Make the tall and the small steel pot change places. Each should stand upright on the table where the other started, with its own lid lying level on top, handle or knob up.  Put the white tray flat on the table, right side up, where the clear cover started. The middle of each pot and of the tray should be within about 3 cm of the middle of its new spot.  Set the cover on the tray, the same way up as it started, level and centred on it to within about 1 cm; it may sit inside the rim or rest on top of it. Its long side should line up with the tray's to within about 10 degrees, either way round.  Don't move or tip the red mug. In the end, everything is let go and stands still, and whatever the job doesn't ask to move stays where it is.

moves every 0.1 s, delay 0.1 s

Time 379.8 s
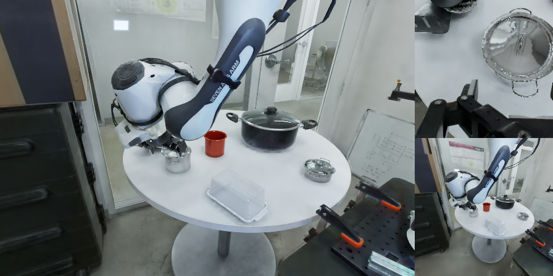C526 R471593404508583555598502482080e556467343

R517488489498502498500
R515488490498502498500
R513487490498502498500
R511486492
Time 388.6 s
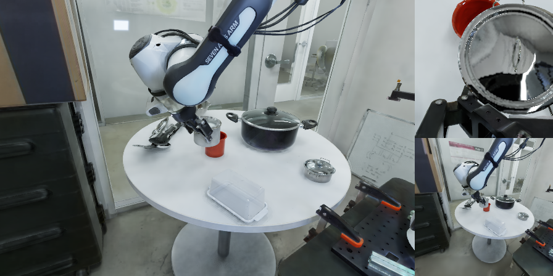C526 R502582414541583537566501425079e564459347

R576486495498540501490
R575487494498540501490
R574495493499539502490
R572503493499538502490
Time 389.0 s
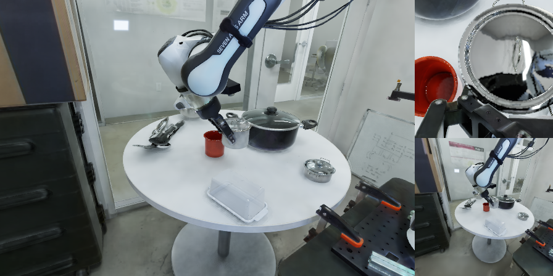C526 R525583414553583518530501405079e569455350

R569514492499537502490
R565523492498536502490
R557529494499533503490
R550532496499531503490
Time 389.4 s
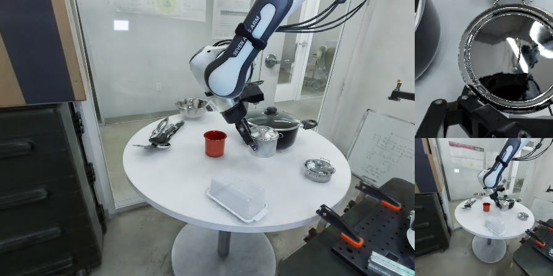C526 R547590413557582497493501400079e574454354

R538531497500525503490
R528528498500521503490
R514526499500513503490
R503525500499508503490
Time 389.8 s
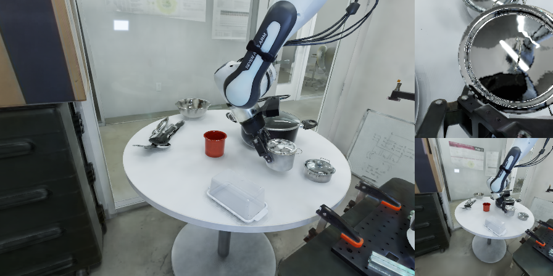C526 R562601412554582483467502405079e575457360

R496520501499504503490
R493515502499502503490
R491507504499502503490
R490500505499501503490
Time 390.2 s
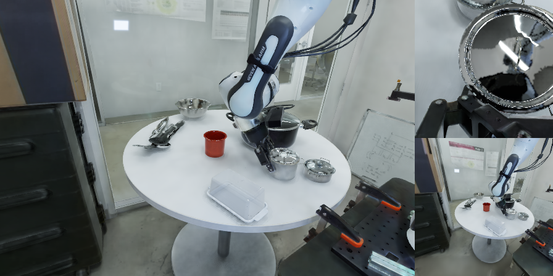C526 R564608410553582481464502407079e574460362

R490500505499501504490
R490500505499501504490
R490500505499501504490
R490500505499501504490
R490500505499501504490
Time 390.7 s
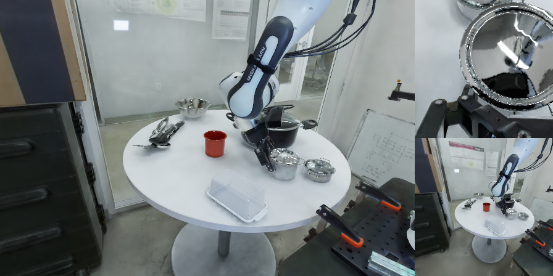C526 R564608410553582481463502407079e574460363

R490500505499501503490
R491500505499501503490
R493500504
R496500503
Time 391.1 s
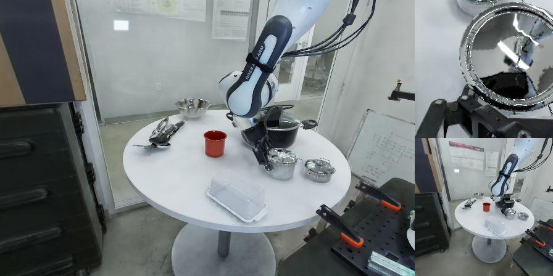C526 R562608411551584480462501408079e574460363

hold
hold
hold
hold
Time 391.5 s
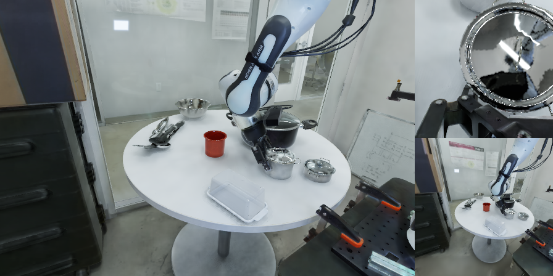C526 R561608412550584479462500407079e574461363

R501499498
R501499498
R501499498
R501499498
R501499498
R501499498
R501499499
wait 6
R500499500500500500514
hold
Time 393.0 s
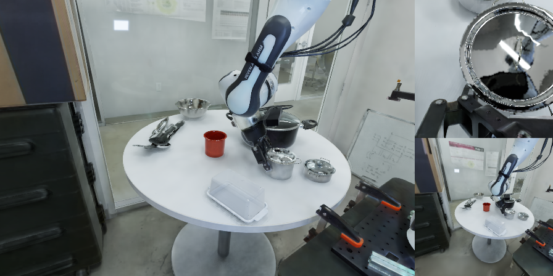C526 R561608412550584479462499407079e574461364

hold
hold
hold
hold
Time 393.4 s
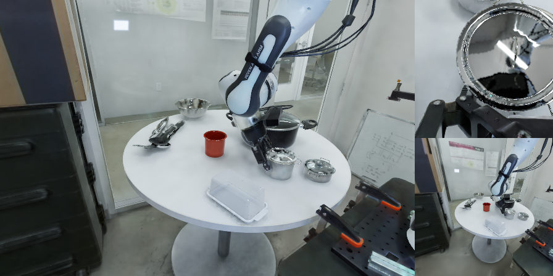C526 R561608412550584479462499407082e574461363

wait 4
R492497504
R483495507
R479488509500502500500
R478484510500504500500
R492469508500510500491
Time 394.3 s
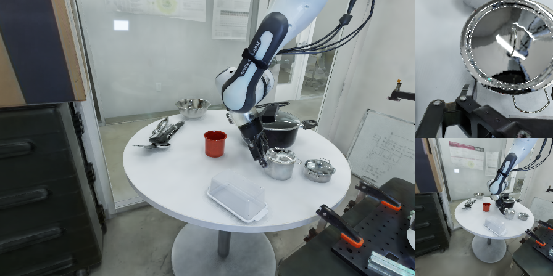C526 R558605414550584479461499408082e574460363

R507456505501516499491
R526450504501528499504
R539448503501537500508
R550463503501545501500
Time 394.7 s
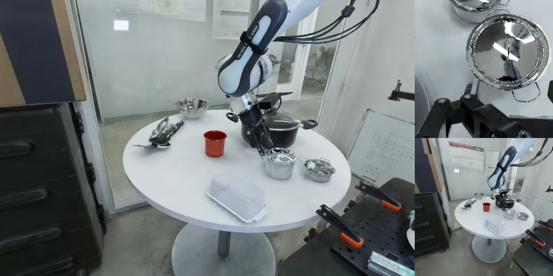C526 R558595415547583470447499415078e578457363

R557479501502549500500
R559492498501551499500
R558498495501552499500
R555500494501552499500
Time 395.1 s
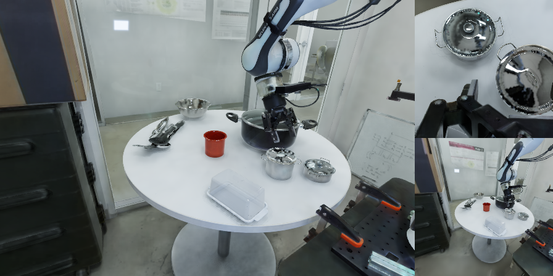C526 R574587419526584452413498450080e588452365

R554499495501553498500
R553499497502553498500
R552501499502553498500
R549511499502550498500
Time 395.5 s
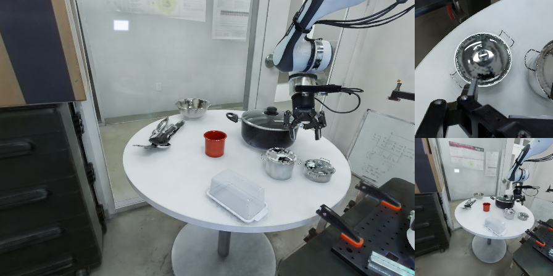C526 R591588419499583444400499500080e598450369

R546520499502547498500
R535524498502537497500
R526525497501528496500
R514519497501517496500
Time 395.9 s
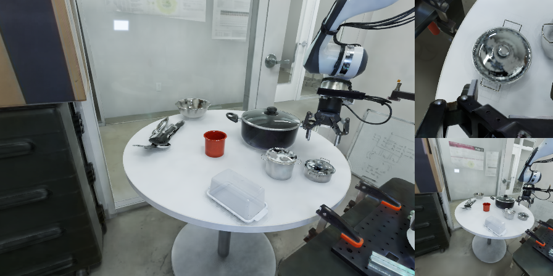C526 R604592420474582450410497543080e606450371

R506514498501509496500
R503509498501505496500
R503507499501504496500
R503506499501504496500
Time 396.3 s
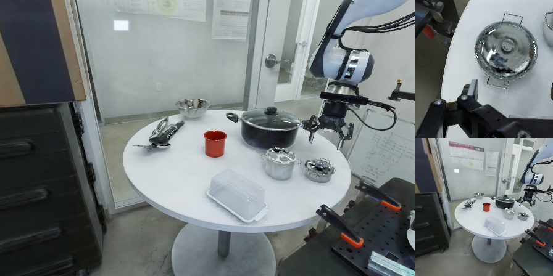C526 R606594419470582452413498550080e608450372

R503506499501503496500
R502505498501502497500
R501504497
R500502498
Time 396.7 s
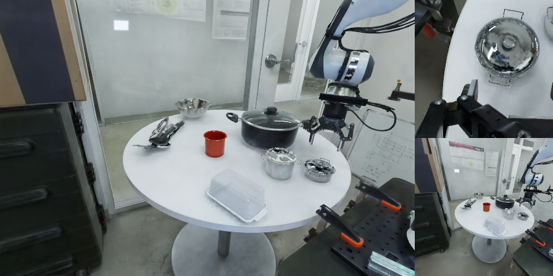C526 R607596419471584453415500552080e607450372

hold
hold
R500498500
R501498500
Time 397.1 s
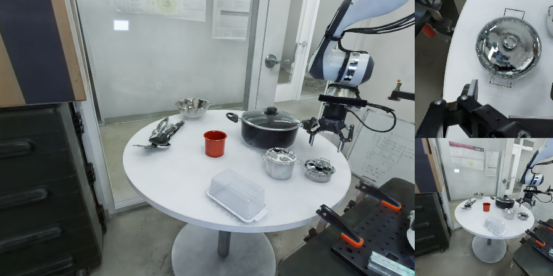C526 R607596419472584454415500553080e607451372

R501498500
R501498500
R501498500
R501498500
R501498500
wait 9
R500509499
R499518498
R498533497
R497547497
R492549493
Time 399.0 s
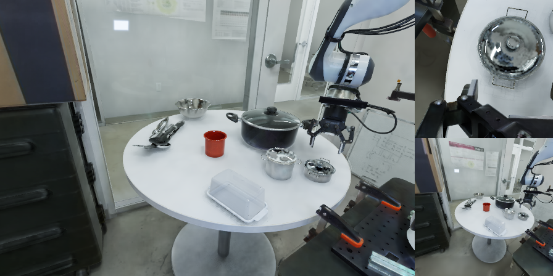C526 R607599418472584454415501553080e607451373

R489545489
R487533487
R486522487
R487513489
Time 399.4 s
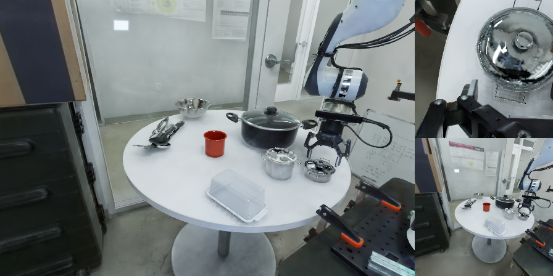C526 R605609413473584453415502552080e605456377

R488508491
R489506492
R489504492
R488503492
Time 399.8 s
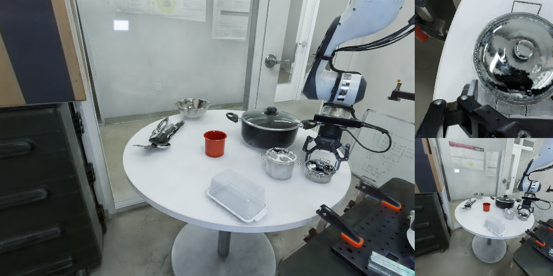C526 R603611410473584452415502552080e604456377

R488502492
R489502494
R491502496
R493502498502500501488
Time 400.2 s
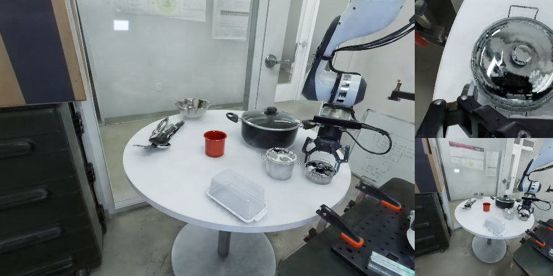C526 R602611408473584452415502552080e604456377

R493502500501500501488
R494502500501500501489
R494502501
R494502501
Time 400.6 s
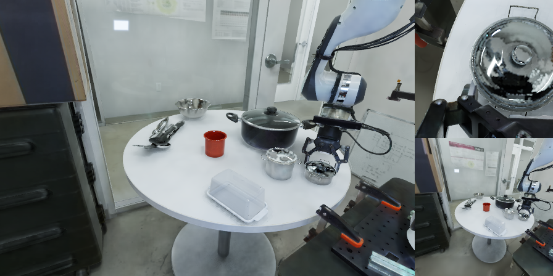C526 R601611408473584452415502552079e604455376

R496503501
R498503500
R499503500
R500503500
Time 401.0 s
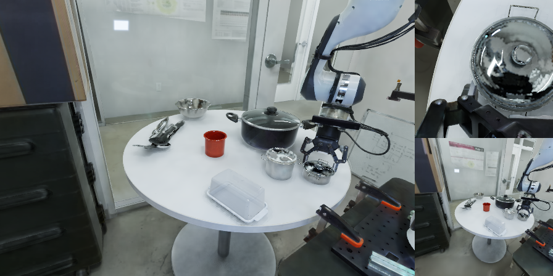C526 R600611408472584453415501552079e603455376

R502503502
R503503504
R503503504
R503503504
R503503504
R503503504
R503503504
R503503504
R503503504
R503503504
R503503504
R503503502
R502503501
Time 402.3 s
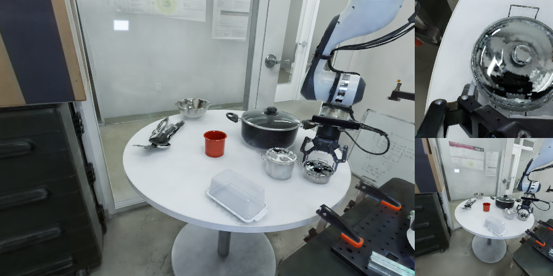C526 R600611409472584454415500552079e603455376

R502503500
R502503500
R502503500
R502503499
R502503499
R502503499
R502503499
R502503499
R502503499
R502503499
R502503499
R504494499
R506486498
R505466498500498500490
R503445496499496500490
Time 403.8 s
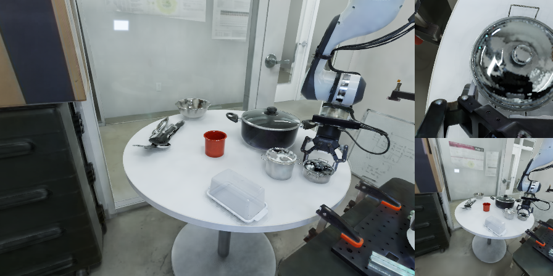C526 R601611410472584454415500553079e604455375

R493424493499491501490
R483410489498488501490
R470417485498482500490
R462431481497477499490
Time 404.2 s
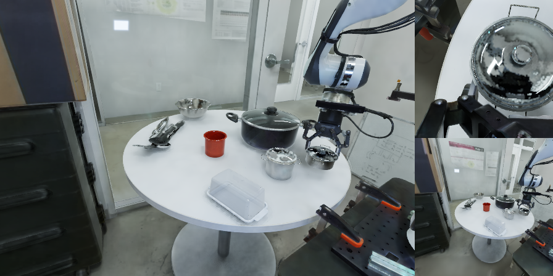C526 R600596413475585453410498543079e605448369

R453454477497468498490
R447473477497461497490
R442484481497456496490
R442489485497453496490
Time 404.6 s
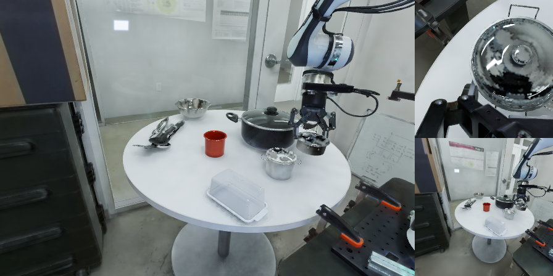C526 R585584410491585448401497513079e603443360

R444491489497451496490
R446492493497451496490
R448493496498451496490
R448492498498451496490
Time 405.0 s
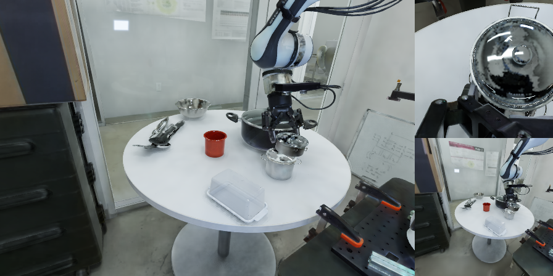C526 R565584407517586451407498464079e592446359

R448491499498451496490
R448490500499451495490
R447490501499451495490
R447489502500451495490
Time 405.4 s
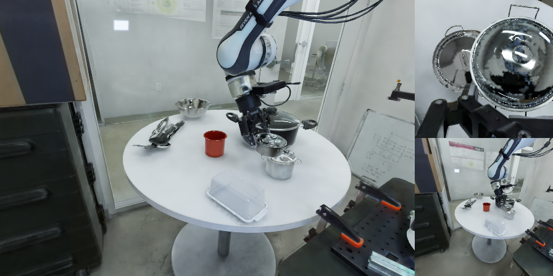C526 R547584406538586466436498423079e582450358

R446489503500452495490
R446489504501452495490
R445488504501452495490
R445488505502452495490
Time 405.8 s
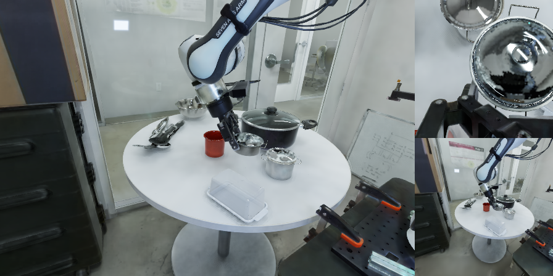C526 R528585406549586489481498402079e573455356

R443487505503452495490
R442487506503452496490
R439488507503451497490
R438489507504451497490
